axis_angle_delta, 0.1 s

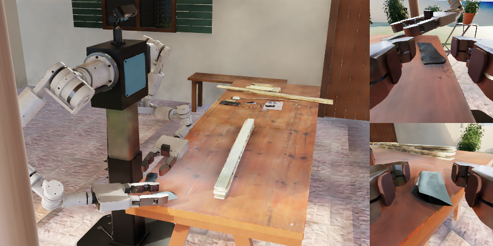R 342 -316 32, 71 69 -15, 69 -72 -3, 93. L 224 -145 37, -3 -99 -15, -100 3 1, 80. Camera 945 -1676 888, -32 88 -34, 94 34 0

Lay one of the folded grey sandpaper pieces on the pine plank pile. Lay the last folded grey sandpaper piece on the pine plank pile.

right position: 0.0 0.0 -0.1; rotation: 0.26 -0.07 -0.96 0.1; gripper: 9.3
left position: 0.1 0.0 -0.2; rotation: 0.92 0.38 -0.02 0.2; gripper: 8.3
